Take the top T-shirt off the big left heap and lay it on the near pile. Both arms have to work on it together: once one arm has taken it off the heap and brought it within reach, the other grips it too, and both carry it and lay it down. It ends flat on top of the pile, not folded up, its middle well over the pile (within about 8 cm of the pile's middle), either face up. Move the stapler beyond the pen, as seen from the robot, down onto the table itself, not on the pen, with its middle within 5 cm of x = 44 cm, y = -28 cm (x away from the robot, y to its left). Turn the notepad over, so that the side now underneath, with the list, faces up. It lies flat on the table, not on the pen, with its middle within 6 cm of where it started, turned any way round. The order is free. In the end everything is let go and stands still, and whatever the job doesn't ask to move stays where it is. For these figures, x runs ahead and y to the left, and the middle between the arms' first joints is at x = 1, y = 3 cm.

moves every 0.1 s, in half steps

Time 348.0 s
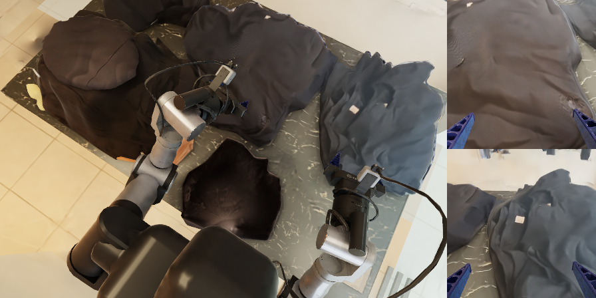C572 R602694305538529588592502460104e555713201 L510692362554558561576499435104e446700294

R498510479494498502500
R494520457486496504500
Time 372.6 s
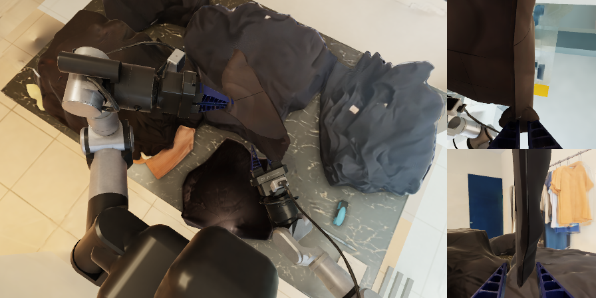C572 R525691317463466587592499539022e586689201 L506626315597525502524404510009e420670310

R500502500500502500469
R500502500500500500487
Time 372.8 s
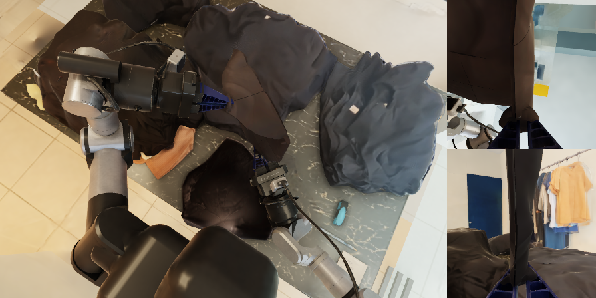C572 R525692317463466587592499539010e586690201 L506626315597525502524404510009e420670310

R500500500500500500490
R499500498500500500490
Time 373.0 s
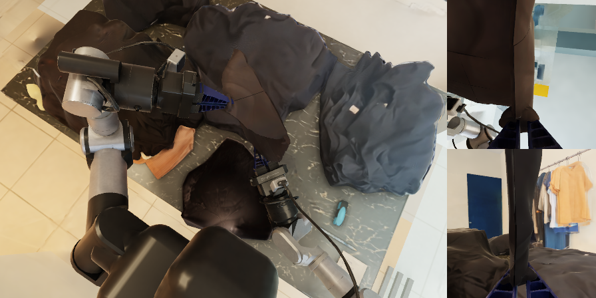C572 R525692317463466587592499539010e586690201 L506626315597525502524404510009e420670310

R499500498500500500490
hold
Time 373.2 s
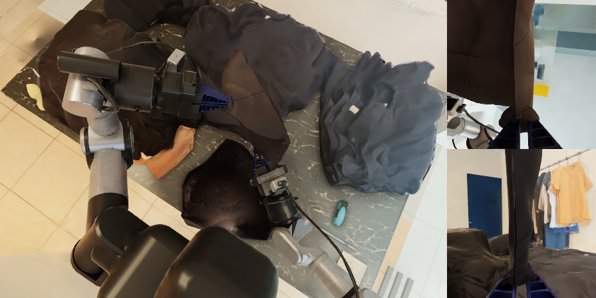C572 R525692317463466587592499539010e586690200 L506626315597525502524404510009e420670310

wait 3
R504500498500500496491 L491502495
R506500498502500490491 L485506489
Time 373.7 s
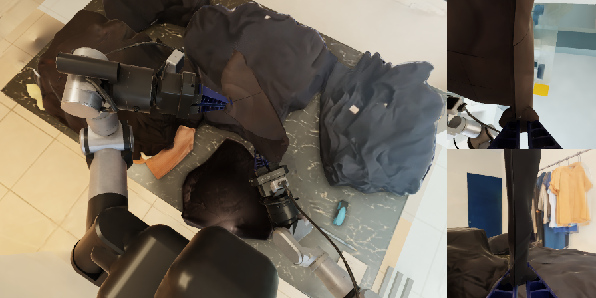C572 R526692316463467587592498539010e586689200 L505626315597524502524403510009e420671310

R507502497504498483491 L479510487500502500492
R509502496505498481491 L479512487
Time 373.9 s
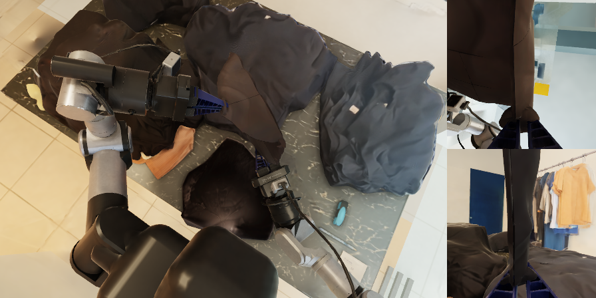C572 R526692316460468586592491539010e587687200 L503626313597524501524403509009e418672309

R514502498504500479491 L474516485498504501492e470514485
R514502498505500476491 L471520484e464518483
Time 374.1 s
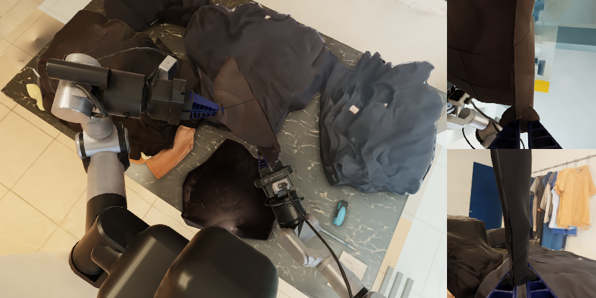C572 R528692316458470586591483539010e589685199 L500628311597524499524403509009e416673308

R519500498507498471491 L466530486498504501492
R523502499509498466491 L462536482
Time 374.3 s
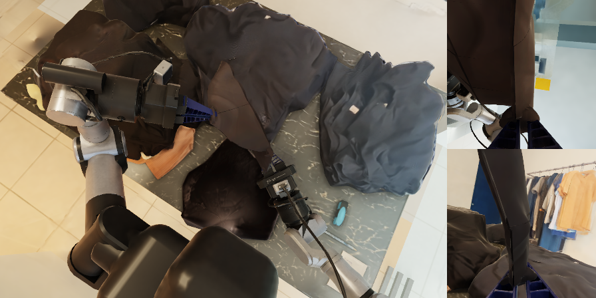C572 R530692315454472584588472539010e591682199 L496631309597524498525403509009e413676306

R529508501509500461491 L457548481498504501492
R530514500509500459491 L455556480500506500492e462550457
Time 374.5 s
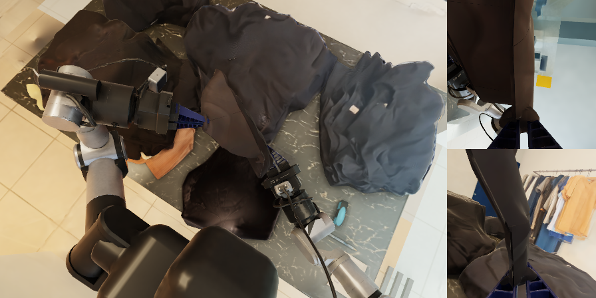C572 R533693315450476583583459538010e593678199 L492636307597524496525403507009e411681303

R532518497509500455491 L453572481497506499492e455562441
R533522495510500452491 L451586482496504502492
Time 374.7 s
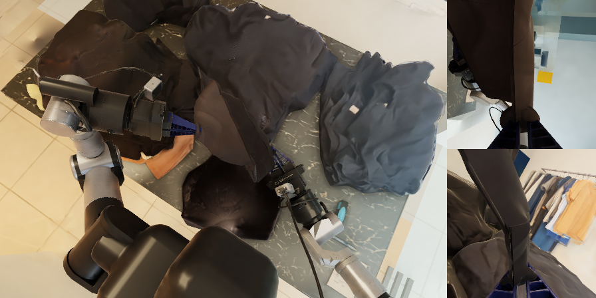C572 R536695314446482582574444536010e594674198 L487643305597524493525403507009e407688296

R531528491511498450491 L451604477496504502492
R531534487511498450491 L452614475498504501492
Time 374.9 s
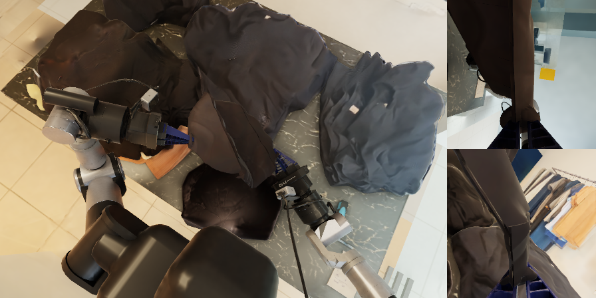C572 R539698313443489581562429534010e596671197 L482654302597525491525403506009e406696288

R526540480511500450491 L454626470497504499492e471576376
R522546475509500450491 L457632466e465564358
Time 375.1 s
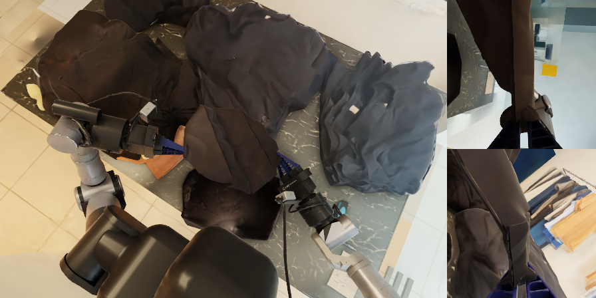C572 R542702311442497581547417531010e597669196 L477667299597524490524403505009e405704275

R514550468509498455491 L460642463494502502492
R510550463509498459491 L463640459
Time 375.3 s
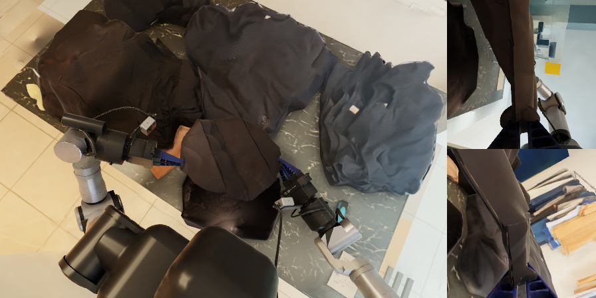C572 R543707307441504581533410528010e597668193 L473682295596524488525403504009e404710261

R505552461507500465491 L470632461e504524377
R504548463507500466491 L475624461494500501492e494508385
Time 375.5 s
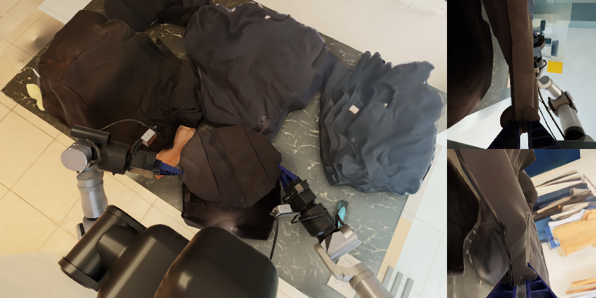C572 R544713303442509581520405525010e597669190 L471696291596524488525403504009e406713249

R501542467507498471491 L477614462492500501492
R500540470504500474491 L482602464
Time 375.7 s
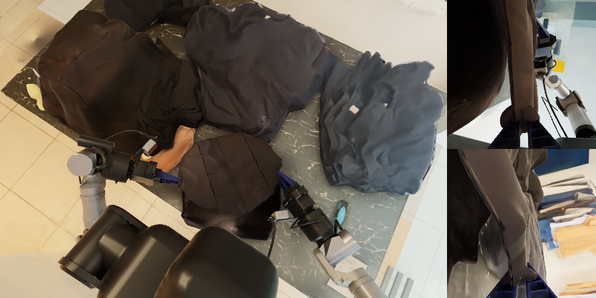C572 R544717300443514581509403523010e597670187 L469707287596525487526403505009e406713241

R499534472504500479491 L487586471e494490441
R501530476504500483491e498504486 L489576474e484484452
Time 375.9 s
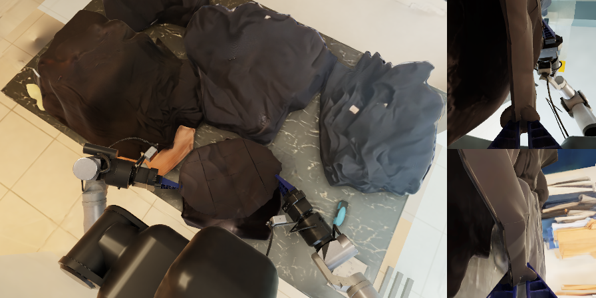C572 R544721297444517581502402522010e596671185 L468716285596524487525403505009e406712235

R500526480504500485491 L490570476
R496526480503498488491 L494560476
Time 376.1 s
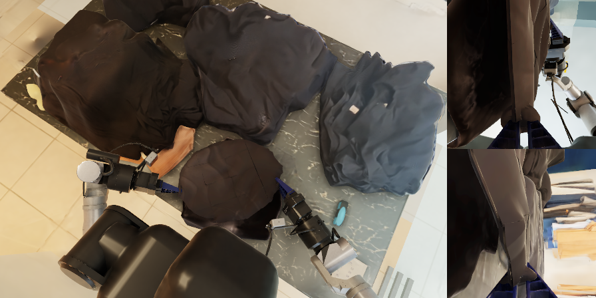C572 R544724295445519581497402520010e596671184 L467723283596525488526404505009e406711232

R495514489501498493526 L498532486497502499527e478484483
R497504497499500498526 L499508494497502499527e462478492
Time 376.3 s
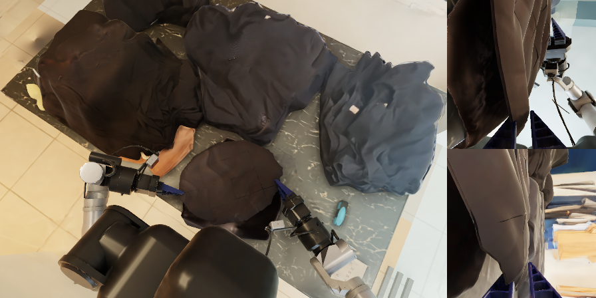C572 R544725294445520581495402520023e596672183 L467725282596524487525403505024e404710231

R497500499500500500519 L498504494496500502519
L499504494
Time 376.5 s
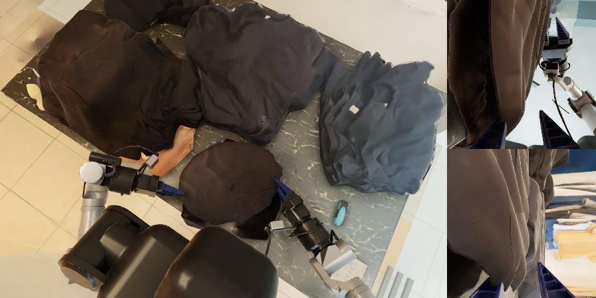C572 R544725294445520581495402520034e596672183 L467725282596524487525403506035e402709230

L500502496
hold
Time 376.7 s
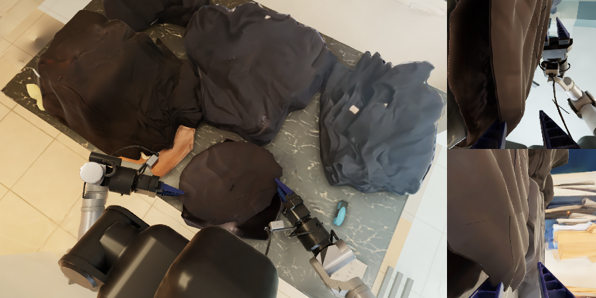C572 R544725294445520581495402520034e596672183 L467725282596524487525403506035e402709230

hold
hold
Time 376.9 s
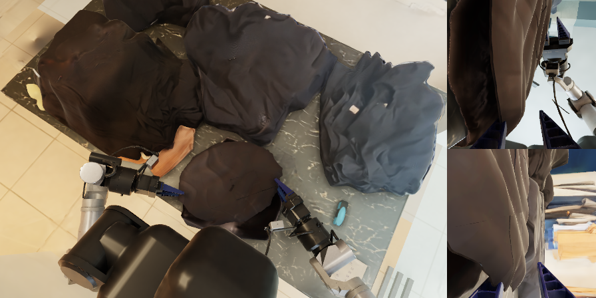C572 R544725294445520581495402520034e596672183 L467725282596524487525404507035e402709230

hold
hold
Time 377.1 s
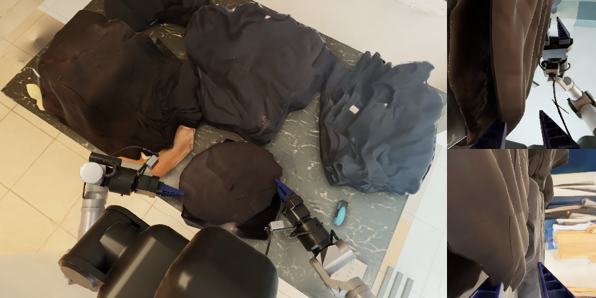C572 R544725294445520581495402520034e596672183 L467725281596524487525404507035e402709230

hold
hold
